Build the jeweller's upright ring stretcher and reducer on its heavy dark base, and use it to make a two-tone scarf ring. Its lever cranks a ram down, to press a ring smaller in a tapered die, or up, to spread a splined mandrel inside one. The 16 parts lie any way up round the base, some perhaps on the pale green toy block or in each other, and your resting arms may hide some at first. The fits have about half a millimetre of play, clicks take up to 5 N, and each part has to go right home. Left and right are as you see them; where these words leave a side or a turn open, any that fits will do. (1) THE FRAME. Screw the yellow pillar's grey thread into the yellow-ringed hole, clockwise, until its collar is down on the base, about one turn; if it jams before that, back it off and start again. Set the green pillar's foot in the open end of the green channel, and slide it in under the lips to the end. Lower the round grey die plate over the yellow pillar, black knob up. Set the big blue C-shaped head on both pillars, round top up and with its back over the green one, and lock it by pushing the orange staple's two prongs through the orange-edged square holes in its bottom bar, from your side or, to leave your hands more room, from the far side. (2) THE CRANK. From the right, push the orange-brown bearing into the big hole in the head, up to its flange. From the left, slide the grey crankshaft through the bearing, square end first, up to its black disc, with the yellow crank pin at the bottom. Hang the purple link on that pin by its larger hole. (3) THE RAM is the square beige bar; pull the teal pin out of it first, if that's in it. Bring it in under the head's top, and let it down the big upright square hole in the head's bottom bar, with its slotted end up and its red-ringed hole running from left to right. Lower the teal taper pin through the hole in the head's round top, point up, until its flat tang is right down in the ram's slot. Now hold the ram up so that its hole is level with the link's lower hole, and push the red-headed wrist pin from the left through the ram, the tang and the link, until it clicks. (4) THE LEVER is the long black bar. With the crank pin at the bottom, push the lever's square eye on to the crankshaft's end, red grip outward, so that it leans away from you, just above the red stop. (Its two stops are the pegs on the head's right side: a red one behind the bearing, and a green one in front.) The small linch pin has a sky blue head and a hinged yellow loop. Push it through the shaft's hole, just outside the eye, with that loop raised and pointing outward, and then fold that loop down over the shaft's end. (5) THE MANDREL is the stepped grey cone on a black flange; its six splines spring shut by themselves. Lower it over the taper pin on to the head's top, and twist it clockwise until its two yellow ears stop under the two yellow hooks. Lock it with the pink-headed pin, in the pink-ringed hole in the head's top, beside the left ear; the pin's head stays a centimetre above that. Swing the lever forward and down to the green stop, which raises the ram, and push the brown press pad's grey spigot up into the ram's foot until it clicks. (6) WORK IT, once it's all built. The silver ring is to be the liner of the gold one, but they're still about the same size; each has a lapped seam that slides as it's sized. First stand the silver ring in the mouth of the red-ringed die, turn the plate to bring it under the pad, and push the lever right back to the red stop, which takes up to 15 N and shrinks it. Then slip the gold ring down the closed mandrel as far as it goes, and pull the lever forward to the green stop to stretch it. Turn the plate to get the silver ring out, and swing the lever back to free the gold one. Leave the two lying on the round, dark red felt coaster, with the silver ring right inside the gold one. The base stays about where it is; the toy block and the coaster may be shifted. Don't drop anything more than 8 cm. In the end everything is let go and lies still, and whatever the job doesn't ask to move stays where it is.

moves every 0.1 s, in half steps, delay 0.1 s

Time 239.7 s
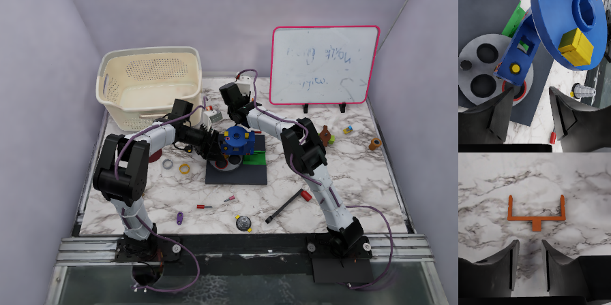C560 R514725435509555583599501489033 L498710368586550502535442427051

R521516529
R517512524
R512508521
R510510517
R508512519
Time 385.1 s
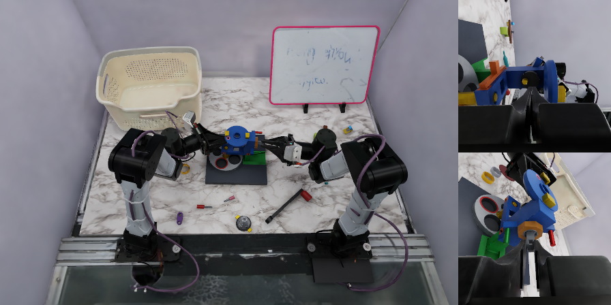C560 R530699374401500513509427567012 L503699380588499547499400500000

R502502503
hold
hold
R501502502497502500519
R501502502497502500519
R499502498498500501515
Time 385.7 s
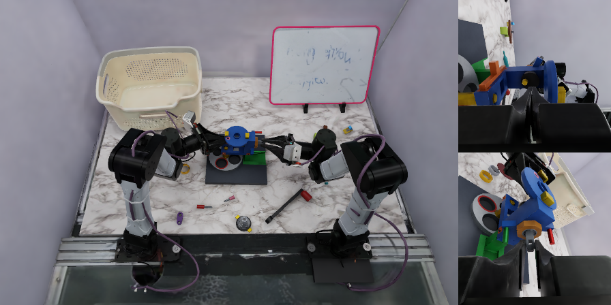C560 R531699375401500516511427567029 L503699380588499547499400500000

R499502491
R496502488498494501500
R496502488498492501500
R497500490498494501500
R497502490497494500500
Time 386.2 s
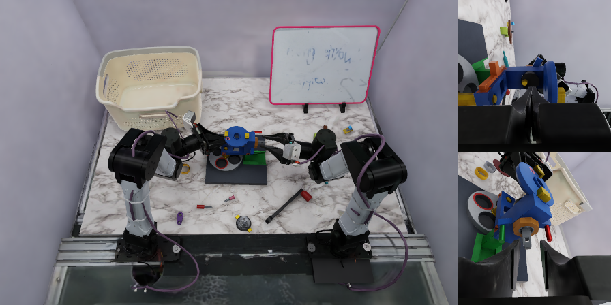C560 R531699376401499517512427567030 L503699380588499547499400500000

R499500491
R500500493
R499500496
hold
hold
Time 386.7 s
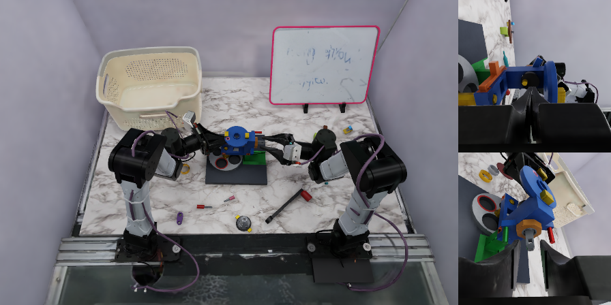C560 R530699374401500514510427568030 L503699380588499547499400500000

hold
hold
R500496500
R500494500
R500494500
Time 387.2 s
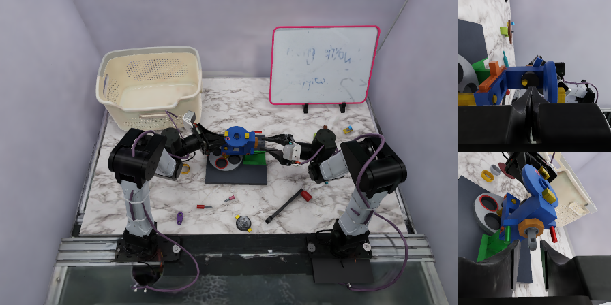C560 R530700374401500514510428569030 L503699380588499547499400500000

R501496502
hold
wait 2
R512498503503500500500 L500502497500500503540
R523496505 L500506493501502504540
R534496503 L500508490499502506533
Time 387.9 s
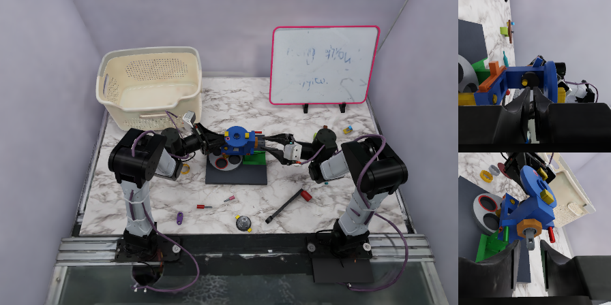C560 R532699375401500515511428569030 L503700380588501547500400502037

R535496497 L500502486502504506500
R533496491 L502502482505506506500
R530494491506494501500 L504504478504506509500
R519492492506494501500 L504502475504508509500
R509492491506494501500 L502502472504508509500
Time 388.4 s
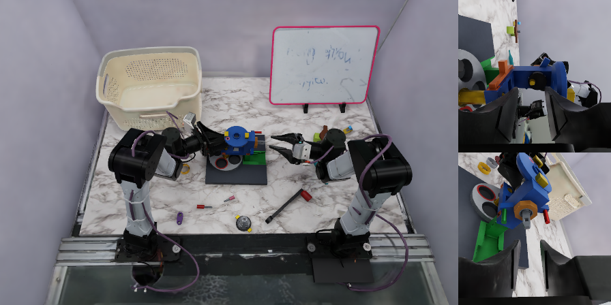C560 R540700376401500517512428568030 L503702380588504547503400502040

R499494491 L502506464503510510500
R497496492 L500512458501512512500
R498496494 L501516453499514513500
R498496497 L501518450500514514500
R498498497 L500518448500514514500
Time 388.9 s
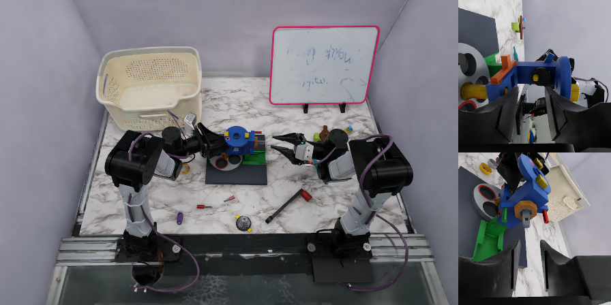C560 R540699375401499515511426567030 L503703377589509544509400501040

L499520447499514516500
L497520448498516514500
L497520448498516514500
L498522445498516514500
L497522441498518514500
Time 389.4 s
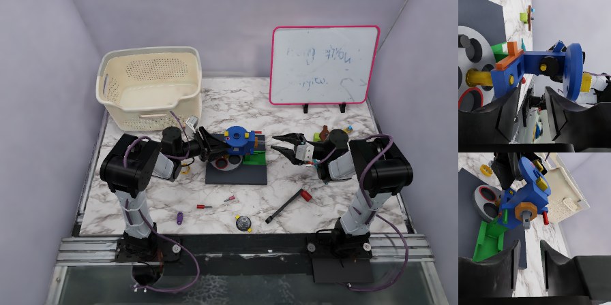C560 R539699375401499514510426567030 L503705373590515541517401500040

L496524436497518512500
L495528435495520513500
L494536423493522515500
L491538413493526517500
L490534404494528519500
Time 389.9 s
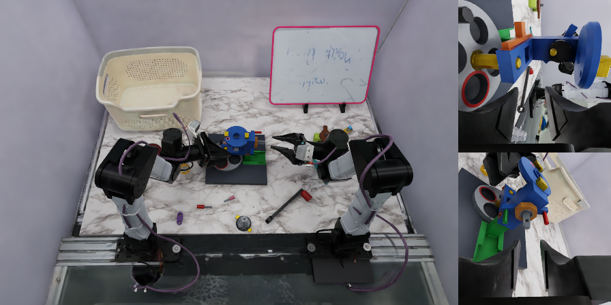C560 R539699375401499514510426567030 L502709365591523534524403500040

L487532399494530519500
L484532396494530519500
L483538391491530519500
L486538404488526521500
L486534419485520523500
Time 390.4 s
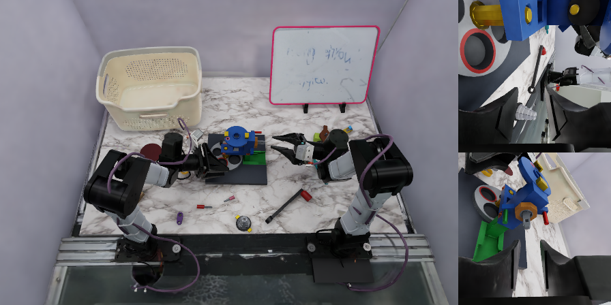C560 R539699375401499514510426567030 L501713353591534522536407497040

L488530432485514523500
L486526443484510526500
L487522458488506528500
L486518471489502530500
L487512482491500529500
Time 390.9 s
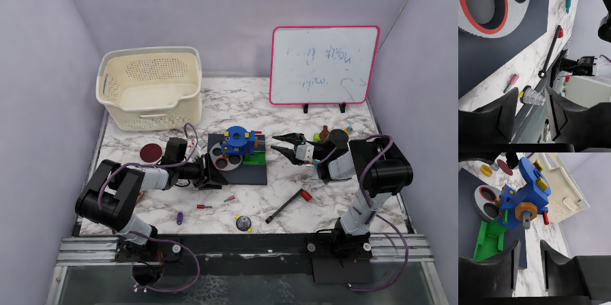C560 R539699375401499514510426567030 L500717344586549514549413502040

L487510485491498529500
L484508482491498529500
L481508477491498531500
L478504476492500530500
L476502478492500530500
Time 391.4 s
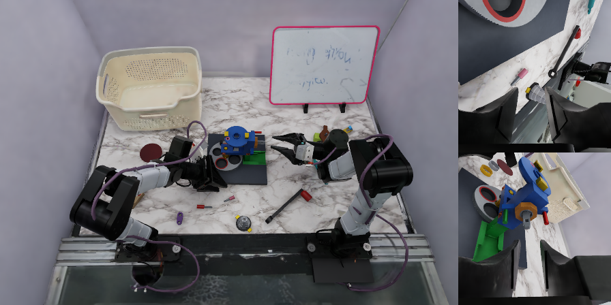C560 R539699375401499514510426567030 L498719343576563513563423507040

L473502475492500530500
L471502469493502532500
L468500466493502532500
L467498467493504532500
L469496471493504527500
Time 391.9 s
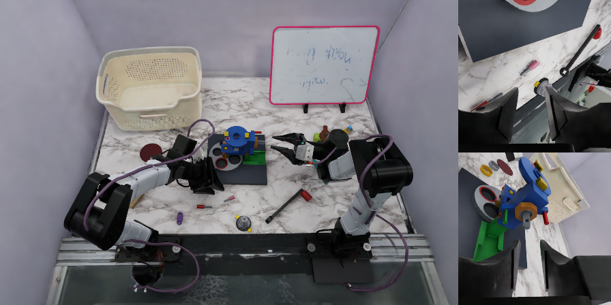C560 R539699375401499514510426567030 L494719340564576512576435509040

L470496472495504523500
L473496473494504519500
L473494473496504518500
L480492480497504512500
L483492480497504512500
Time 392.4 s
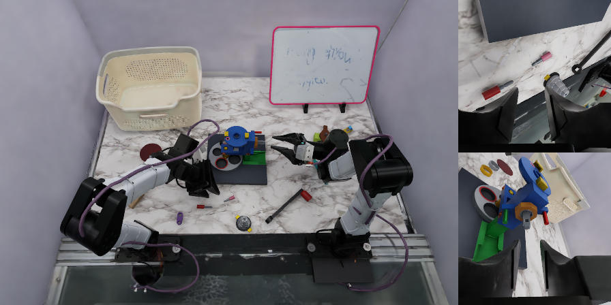C560 R539699375401499514510426567030 L490719337555583509583445510040

L483492480497504512500
L482490478498504514500
L480488480498504514500
L484488482498504511500
L487490485497504507500
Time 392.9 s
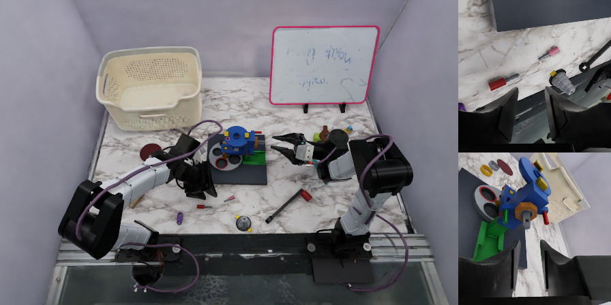C560 R539699375401499514510426567030 L488718335549587508587451509040

L491494487
L493494487
L496492491
L496492491
L498492494
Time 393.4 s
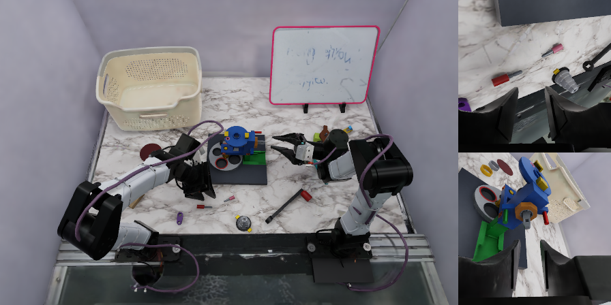C560 R539699375401499514510426567030 L487718334547588507588453509040

L499494496
hold
hold
L477490482499504516500
L456482465498506531500
